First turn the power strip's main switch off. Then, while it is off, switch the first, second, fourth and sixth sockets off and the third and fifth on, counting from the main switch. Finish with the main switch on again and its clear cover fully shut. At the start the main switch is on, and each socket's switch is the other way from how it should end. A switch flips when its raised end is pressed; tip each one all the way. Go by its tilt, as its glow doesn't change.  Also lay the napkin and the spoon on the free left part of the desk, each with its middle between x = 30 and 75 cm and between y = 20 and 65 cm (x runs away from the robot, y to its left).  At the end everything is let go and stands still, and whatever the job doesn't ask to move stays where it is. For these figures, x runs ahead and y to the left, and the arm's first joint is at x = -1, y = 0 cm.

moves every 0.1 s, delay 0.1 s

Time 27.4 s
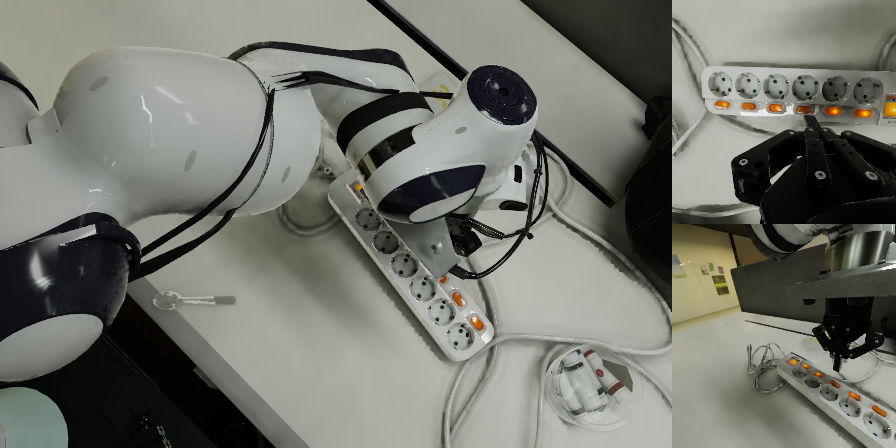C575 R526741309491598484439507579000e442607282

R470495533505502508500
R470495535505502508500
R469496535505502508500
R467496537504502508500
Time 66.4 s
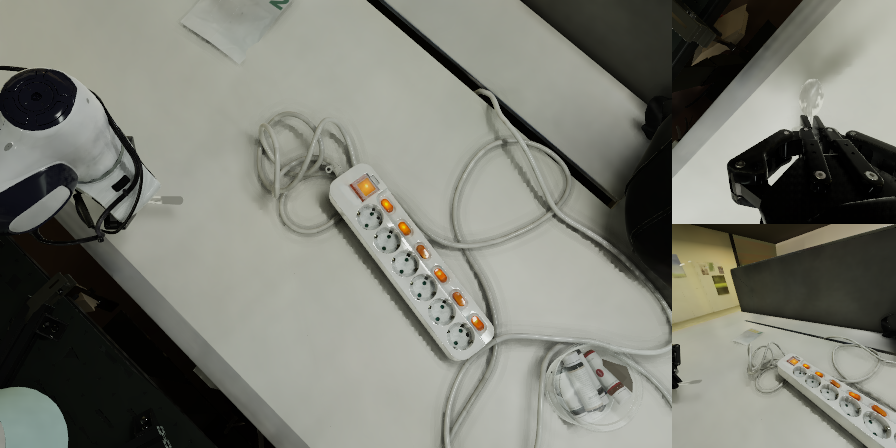C575 R424748326500600501501499600009e395585281

R486502532
R486504534
R487505536
R486505541
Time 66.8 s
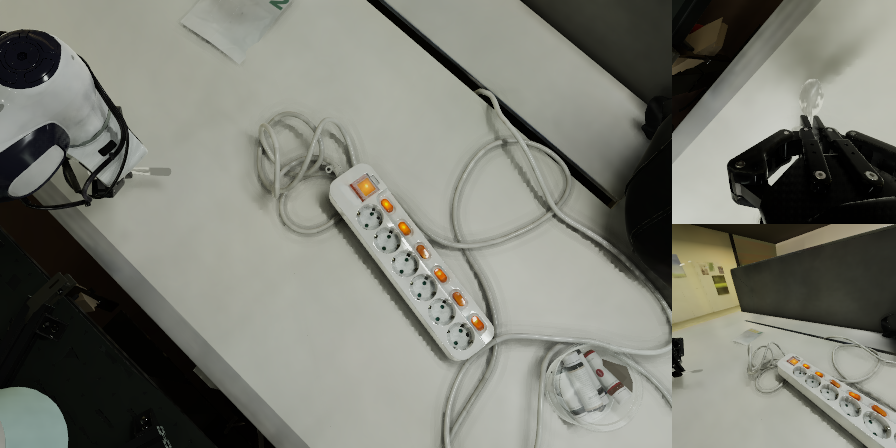C575 R419748337499600501501499600009e392587284

R489504533
R490510534
R492514532
R493516532
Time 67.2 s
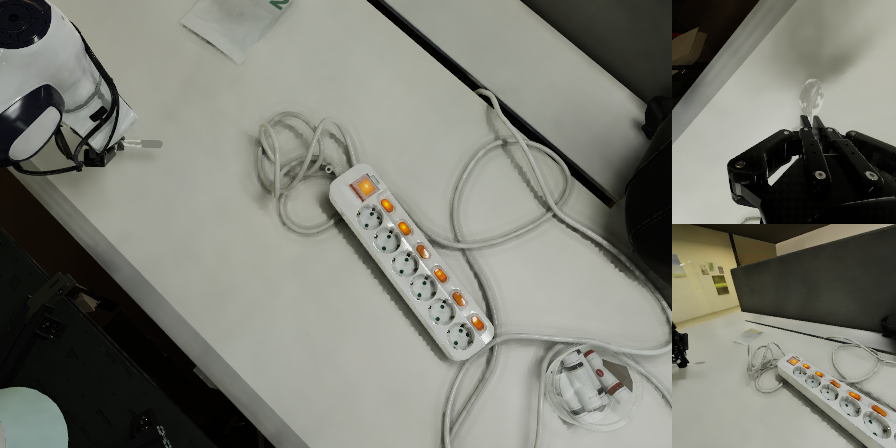C575 R415749348499600501501499600009e390591289

R492517531
R492514523
R492515516
R492515511
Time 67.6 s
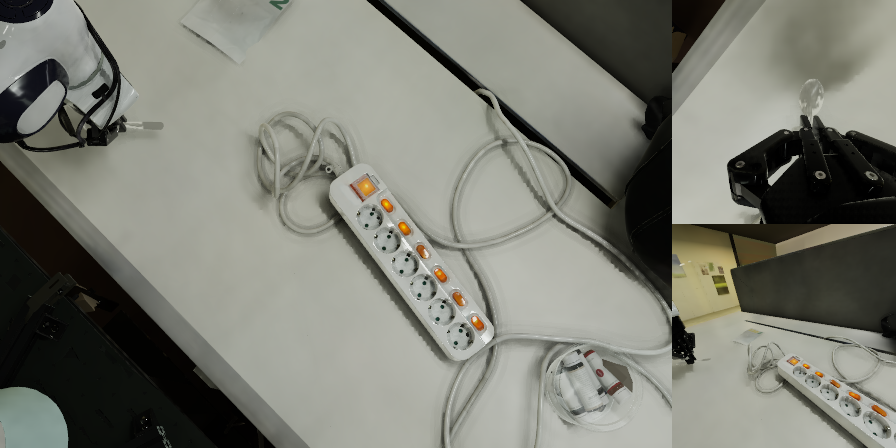C575 R415753356500600501501499600009e388595295

R492514507
R493513506
R494512506
R495511507
